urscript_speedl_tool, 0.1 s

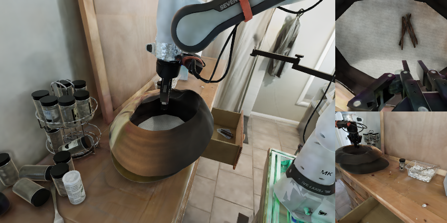R 10 334 579, -1 100 0, -9 0 -100, 18. Camera 789, 3 53 85, 100 -6 0

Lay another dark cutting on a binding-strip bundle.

speedl(in_tool([-0.003, 0.002, 0.084, 0.00, 0.00, 0.00]), a=5)
rq_move(200)
